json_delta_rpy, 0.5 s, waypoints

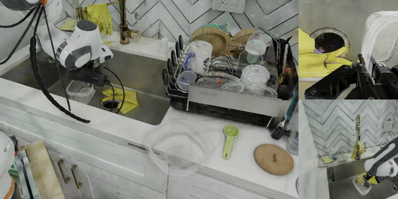R 416 428 -112, 4 29 -96, -75 64 16, 12. Camera 166 -468 562, 40 65 -64, 85 -52 0

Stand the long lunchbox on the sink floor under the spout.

{"arm": {"position": {"x": 13.2, "y": 25.2, "z": -17.2}, "rotation": {"roll": 1.1, "pitch": -0.4, "yaw": 0.0}, "grip": 0.00}}
